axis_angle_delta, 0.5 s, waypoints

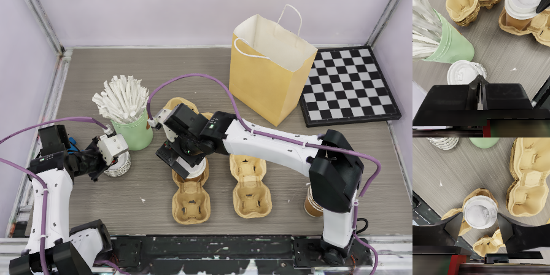R 230 78 113, 29 41 -87, 82 -57 1, 86. L 226 278 115, 52 -57 -63, -84 -49 -24, 2. Camera -176 23 951, 49 0 -87, 0 -100 -1

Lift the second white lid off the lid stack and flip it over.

right position: -0.1 -0.9 6.6; rotation: 0.24 -0.31 -0.92 1.1; gripper: 8.7
left gripper: 0.1
